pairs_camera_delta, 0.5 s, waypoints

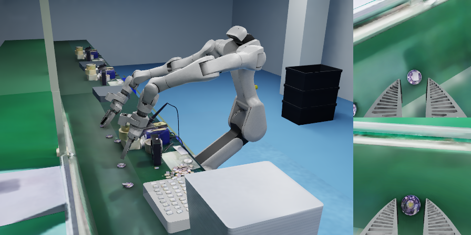R -490 43 2349, -55 83 -1, -46 -30 84, 59. L -267 187 1792, -39 85 36, 13 -34 93, 57. Camera 865, 0 -94 -34

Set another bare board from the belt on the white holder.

R: position x=-2 y=+1 z=-2 rotation rx=+0.3 ry=+0.1 rz=+0.6 grip=-24 | L: position x=+4 y=-6 z=-2 rotation rx=+0.0 ry=-0.3 rz=-0.5 grip=+1
